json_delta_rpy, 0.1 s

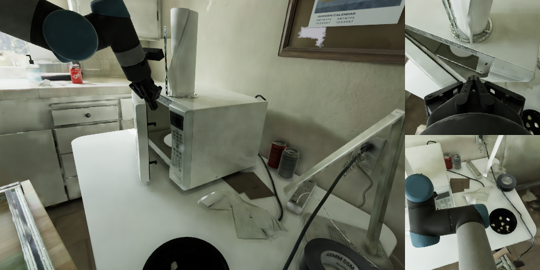R 520 112 302, 43 16 -89, 34 -94 0, 1. Camera 251 -500 471, 58 72 -38, 80 -60 7

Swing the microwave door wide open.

{"arm": {"position": {"x": -22.0, "y": 10.6, "z": 0.2}, "rotation": {"roll": -0.4, "pitch": 1.2, "yaw": 0.1}, "grip": 0.00}}
